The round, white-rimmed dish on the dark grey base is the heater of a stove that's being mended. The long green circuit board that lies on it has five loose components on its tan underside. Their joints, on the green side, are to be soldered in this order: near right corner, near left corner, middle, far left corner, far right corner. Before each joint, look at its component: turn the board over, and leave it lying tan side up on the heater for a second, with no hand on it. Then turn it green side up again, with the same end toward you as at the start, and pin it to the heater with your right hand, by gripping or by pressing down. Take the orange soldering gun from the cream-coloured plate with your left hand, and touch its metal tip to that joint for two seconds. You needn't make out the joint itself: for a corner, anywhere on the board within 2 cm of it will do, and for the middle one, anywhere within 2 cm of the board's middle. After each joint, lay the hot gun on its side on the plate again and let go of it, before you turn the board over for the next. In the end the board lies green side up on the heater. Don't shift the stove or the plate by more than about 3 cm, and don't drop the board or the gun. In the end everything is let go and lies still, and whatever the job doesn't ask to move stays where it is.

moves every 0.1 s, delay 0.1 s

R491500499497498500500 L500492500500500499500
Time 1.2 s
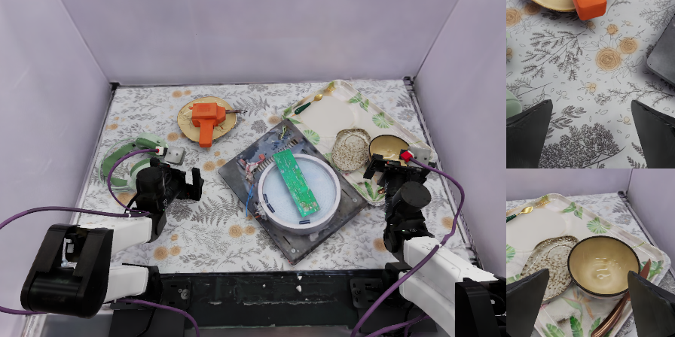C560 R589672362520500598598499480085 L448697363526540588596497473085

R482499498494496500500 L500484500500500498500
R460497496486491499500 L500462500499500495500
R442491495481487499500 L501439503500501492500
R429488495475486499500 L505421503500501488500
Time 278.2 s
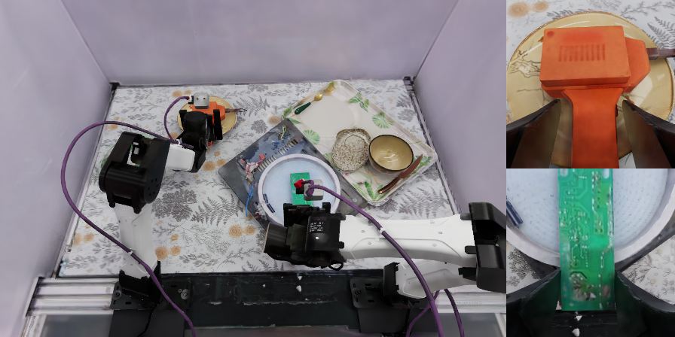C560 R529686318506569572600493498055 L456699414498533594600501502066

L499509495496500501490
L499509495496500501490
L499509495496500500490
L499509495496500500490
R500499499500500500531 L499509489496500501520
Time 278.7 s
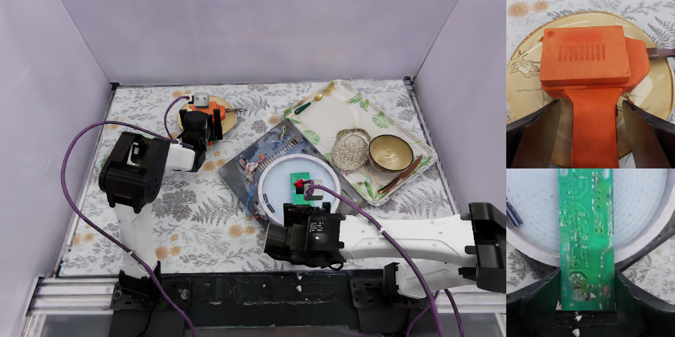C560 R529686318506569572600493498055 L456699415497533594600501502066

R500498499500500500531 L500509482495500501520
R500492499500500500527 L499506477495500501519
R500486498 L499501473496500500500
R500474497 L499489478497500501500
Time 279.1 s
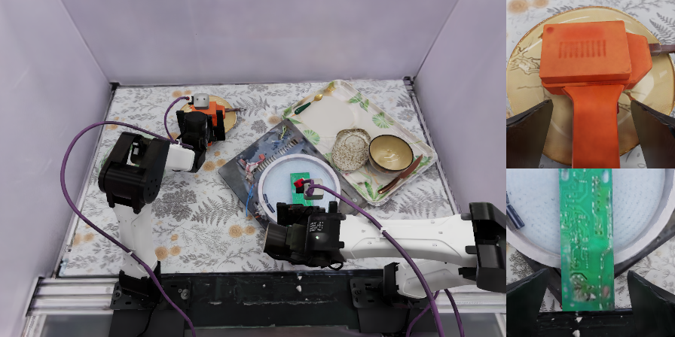C560 R529684319506568573600493498084 L455701412497535594600501503084

R501464495 L500476488
R502460494 L502461501500504500500
R505461493 L502451511502507500500
R508472493 L503445508503507499500
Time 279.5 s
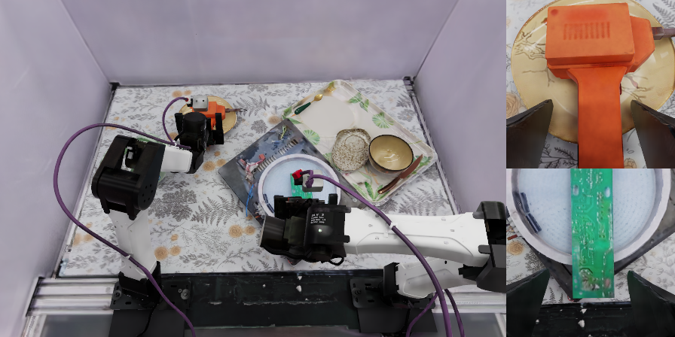C560 R527673319505568574600494499084 L456698410498540591600502501084

R509481494 L502446498504506500500
R508490494 L499461491503503501500
R506494495 L499473492503503501500
R503497496 L499485495502502501500
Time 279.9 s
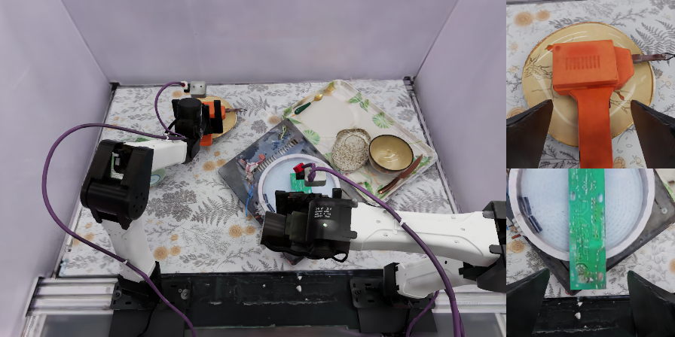C560 R529669318507568573600491499084 L456686411501538593600500499084

R502497496498501503500 L500491496
R500497496498501504500 L499490497
R500497496498501504500 L499488498503502501500
R500498496499500503500 L499488498503502501500
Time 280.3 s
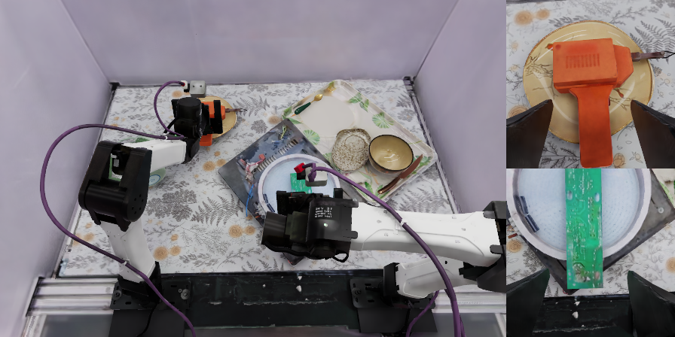C560 R529668318507568573600491498084 L456687410502539592600501498084

R500499497498500503500 L499489498503501500500
R499501497 L499493498
R499502498 L498500498
R499504498 L498504499
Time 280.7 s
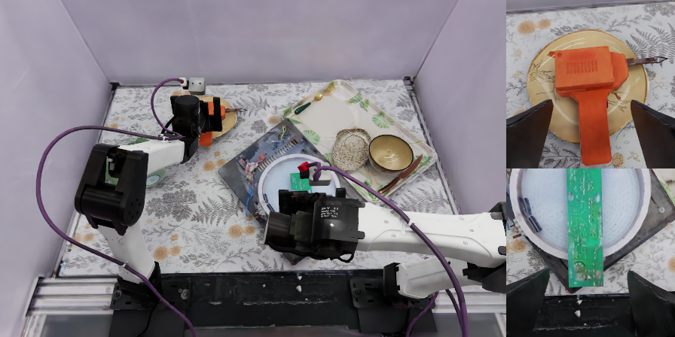C560 R529667318506568573600494498084 L457683410503537593600501496084

R499503498 L499504500
R500503499
R500502499
hold
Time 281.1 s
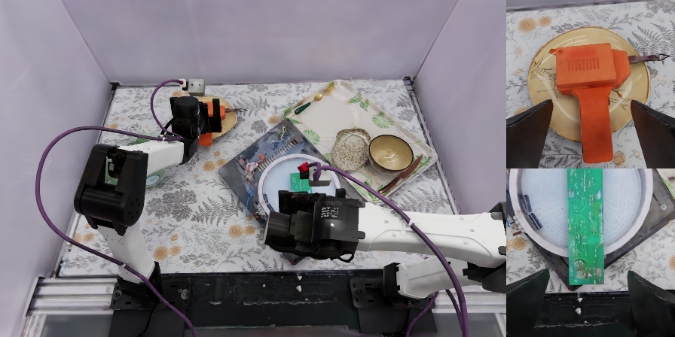C560 R529667317505569572600494499084 L456684410503537593600501496084

L500502501
L500502501
L500503500
L500503500
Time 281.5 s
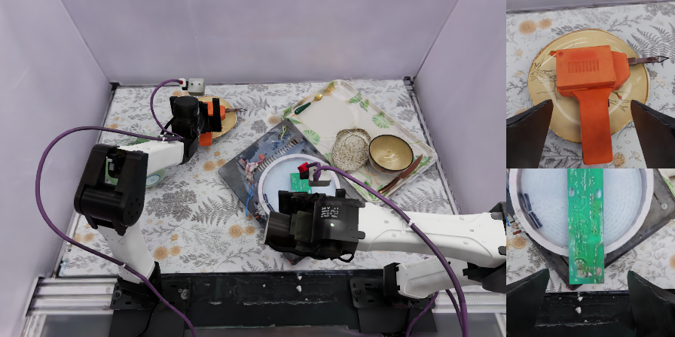C560 R529668317505569572600494499084 L456683410503536593600501496084

L500503500
L500503500
L500503500
L500503500
L500503500
L500503500
L500503500
L500503500
L500502500
L500502500
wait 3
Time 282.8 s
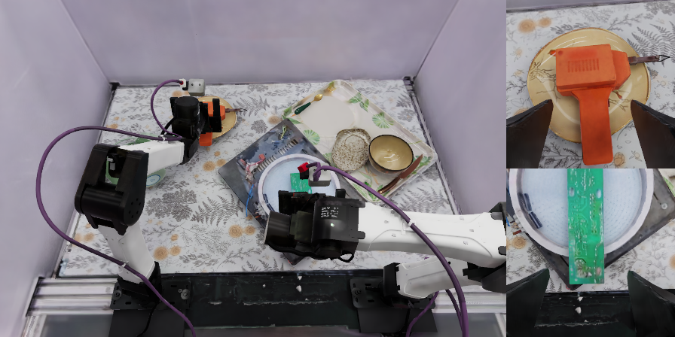C560 R529668317505569572600494499084 L456684410503537593600501496084

hold
hold
hold
hold
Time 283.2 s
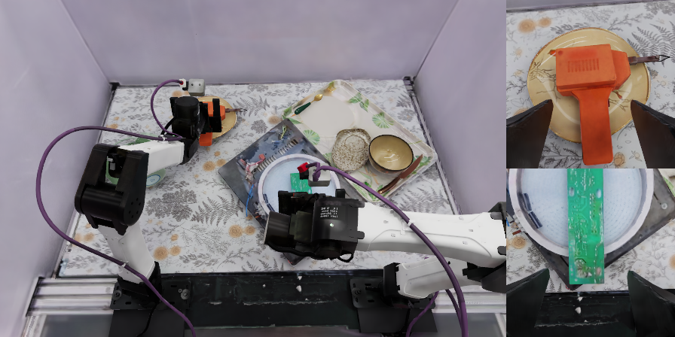C560 R529668317505569572600494499084 L456684410503537593600501496084

done
